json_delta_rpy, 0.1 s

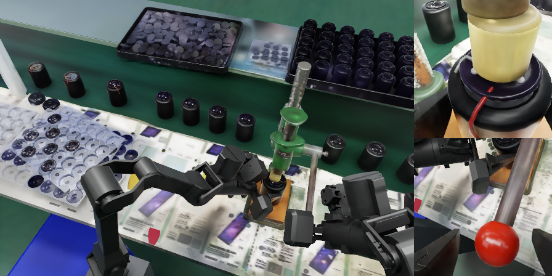R 161 -131 253, 38 48 -79, 36 -87 -35, 55. L 337 -43 100, 51 -74 -43, -83 -56 -1, 61. Camera -188 -36 891, 61 21 -77, 32 -95 0

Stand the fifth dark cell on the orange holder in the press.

{"right": {"grip": 0.63}, "left": {"grip": 0.55}}
